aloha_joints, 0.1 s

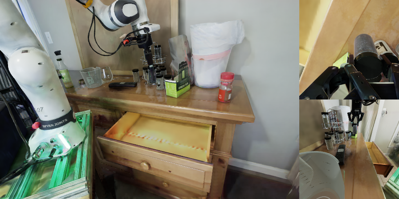R joints 16 -12 1 -144 -9 138 39, 457 123 150, 15 -5 -99, 26 97 -1, 45. Camera 219 -596 352, 25 86 -45, 94 -32 -10
[0.279, -0.212, 0.015, -2.516, -0.154, 2.416, 0.678, 0.52]

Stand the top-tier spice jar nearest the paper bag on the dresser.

[0.264, -0.153, 0.012, -2.610, -0.193, 2.596, 0.682, 0.07]
